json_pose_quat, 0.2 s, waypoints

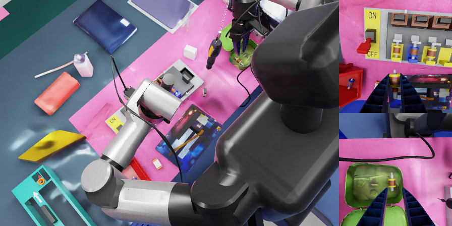R 296 -371 77, -37 22 -90, 9 97 20, 29. L 338 116 128, 16 5 -99, 7 -100 -4, 19. Camera 62 298 1150, 23 -24 -94, -73 -69 0
{"right": {"position": [0.296, -0.371, 0.077], "rotation": [0.194, -0.025, -0.975, -0.109], "gripper": 0.029}, "left": {"position": [0.338, 0.116, 0.128], "rotation": [0.023, -0.996, -0.031, -0.082], "gripper": 0.019}}

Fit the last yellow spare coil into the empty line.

{"right": {"rotation": [0.192, -0.024, -0.975, -0.110], "gripper": 0.030}, "left": {"position": [0.314, 0.174, 0.126], "rotation": [0.030, -0.991, -0.054, -0.120], "gripper": 0.000}}
